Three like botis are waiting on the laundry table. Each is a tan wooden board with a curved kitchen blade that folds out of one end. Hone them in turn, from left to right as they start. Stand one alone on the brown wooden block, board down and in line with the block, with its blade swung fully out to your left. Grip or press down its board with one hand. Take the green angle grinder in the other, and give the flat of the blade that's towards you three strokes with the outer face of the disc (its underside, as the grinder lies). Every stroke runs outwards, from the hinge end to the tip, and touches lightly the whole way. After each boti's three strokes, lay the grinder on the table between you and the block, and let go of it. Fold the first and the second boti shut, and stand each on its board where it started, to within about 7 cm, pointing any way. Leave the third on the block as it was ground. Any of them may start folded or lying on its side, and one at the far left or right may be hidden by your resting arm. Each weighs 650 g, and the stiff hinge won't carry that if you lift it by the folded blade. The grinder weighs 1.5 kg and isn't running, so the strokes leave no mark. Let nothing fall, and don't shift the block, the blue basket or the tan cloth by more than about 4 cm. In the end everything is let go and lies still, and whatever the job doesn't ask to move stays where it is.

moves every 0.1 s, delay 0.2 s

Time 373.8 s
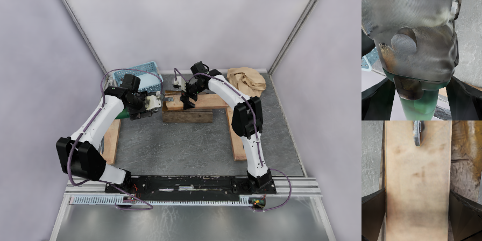C560 R496684386428570501501499600081 L440671366513592537518535408067

R503507498 L468488511502501509490
R503507498 L462483510502501510490
R503507498 L459477509502501511490
R503507498 L458473508502501512490
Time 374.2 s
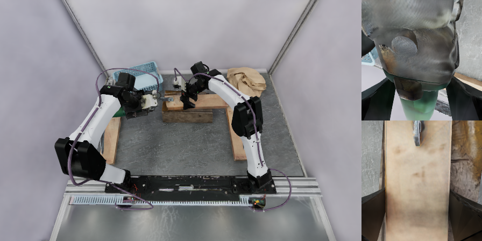C560 R496685386428570501501500600081 L433669367510592537516536408067

R503507498 L459467506502502513490
R503507498 L462463505502502513490
R503507498 L464459505502502512490
R503507498 L465457505502502511490
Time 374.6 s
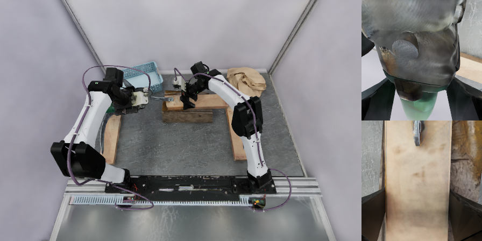C560 R496685386428570501502500600081 L421659367503592540511539409067

R503507498 L468456506503503509490
R503507498 L470458507503503507490
R503507498 L474459507502503506490
R502507498 L478459507501503505490
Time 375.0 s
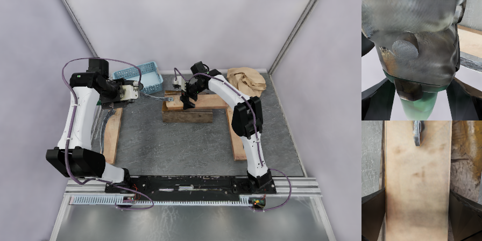C560 R496685386428570501502500600081 L413645367498590545508545411067

R502506498 L484458512503504505490
R502506498 L487457516506504504490
R502506498 L493475504503503503490
R502506498 L496492491500502501490
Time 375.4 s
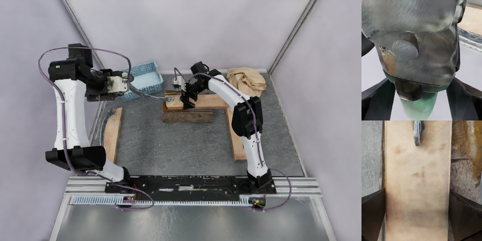C560 R496685386428570501502500600081 L407629367495587548504549413067

R502506498 L501519488498500500490
R502506498 L505535487498498499490
R502506498 L505531493501497499490
R502506498 L506528504504496499490
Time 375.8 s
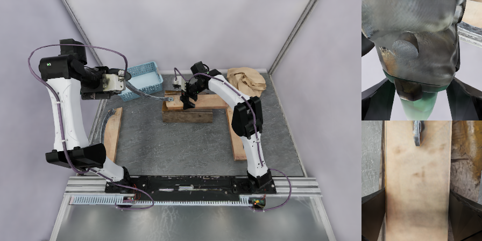C560 R496685386428570502502500600081 L407632362496589544503545411067

R502506498 L507525517507495499490
R502506498 L509531522507495500490
R502506498 L514537521504494498490
R502506498 L517539518503494498490
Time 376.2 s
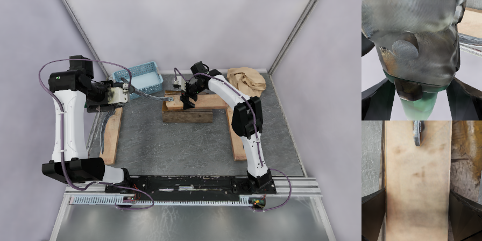C560 R496685386428570502502500600081 L410642357497591541506541409067

R502506498 L518537517503493498490
R502506498 L521534515504493496490
R502506498 L523532514504493495490
R502506498 L524531513504493494490
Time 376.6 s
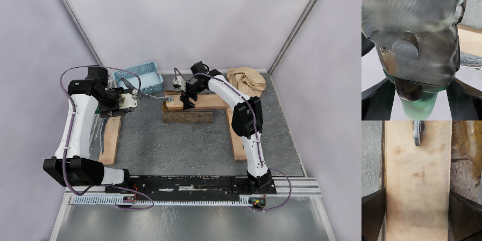C560 R496685386428570502502500600081 L418656358501593536509536407067

R502506498 L529531512504494492490
R502506498 L533529511503494492490
R502506498 L534526511502495491490
R502506498 L528519510503495492490
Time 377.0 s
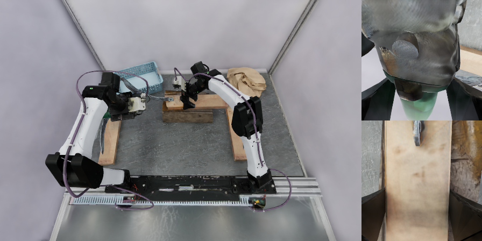C560 R496685386428570502502500600081 L424664358504594535513534407067

R502506498 L524516511502496494490
R502506498 L520516511501497496490
R502506498 L519516510500498497490
R502506498 L518517509499499497490
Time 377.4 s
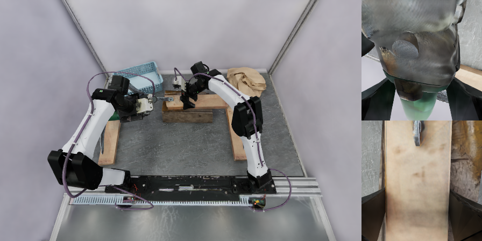C560 R496685386428570502502500600081 L432667359510593537516535408067

R502506498 L516519508498498498490
R502506498 L514520508497498498490
R502506498 L513522508496499498490
R502506498 L513522508496499498490
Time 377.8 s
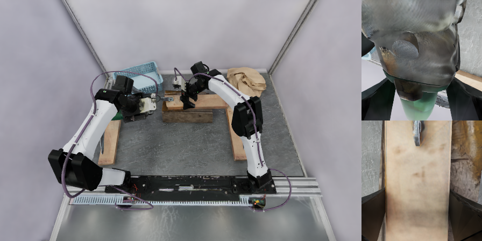C560 R496685386428570502502500600081 L436667359512592538516536408067

R502506498 L513521508497499498490
R502506498 L512519508497499499490
R502506498 L511518507
R502506498 L508518506
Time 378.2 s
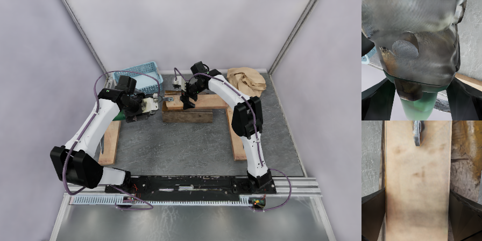C560 R496685386428570502502500600081 L438668360513592536516534407067

R502506498 L506517506
R502506498 L505516506
R502506498 L505516506
R502506498 L504515505
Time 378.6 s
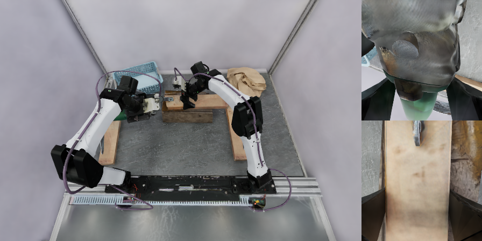C560 R496685386428570502502500600081 L439670361513593536516533407067

R502506498 L503511502
R502506498 L501504500
R502506498
R502506498 L499497499
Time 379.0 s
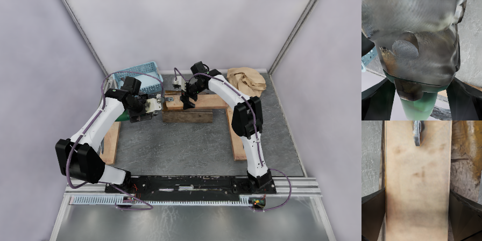C560 R496685386428570502502500600081 L440674362513593534517531407067

R502506498 L499497499
R502506498 L499497499
R502506498 L499497499
R502506498 L499497499
R502506498 L499497499
R502506498 L499497499
R502506498 L499497499
R502506498 L499497499
R502506498 L497497507499498503490
R502506498 L495497514498495506490
R502506498 L495495522501495506490
R502506498 L496493528504495504490
R502506498 L494493523505496503490
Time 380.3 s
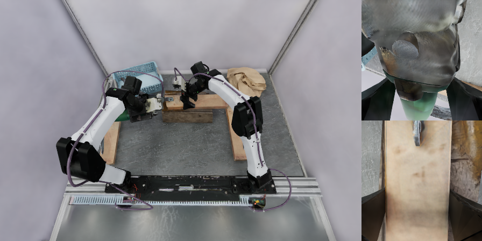C560 R496685386428570502502500600081 L440673364509594533518531407067

R502506498 L491491517505497503490
R502506498 L481488512504498505490
R502506498 L472486509503500507490
R502506498 L463482508503500509490
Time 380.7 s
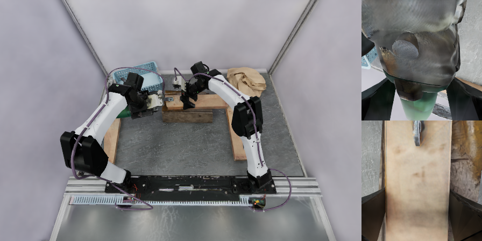C560 R496685386428570502502500600081 L440672367508593535519533407067

R502506498 L455477507503500511490
R502506498 L451470506504500512490
R502506498 L450464506505500513490
R502506498 L452457505505501514490
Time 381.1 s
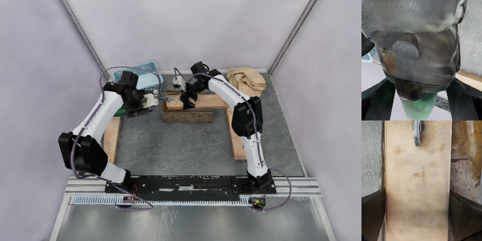C560 R496685387428570502503500600081 L432670367504594534517533407067

R502506498 L453451503505501514490
R502506498 L455446503506502514490
R502506498 L457444503506502513490
R502506497 L461444503506502511490
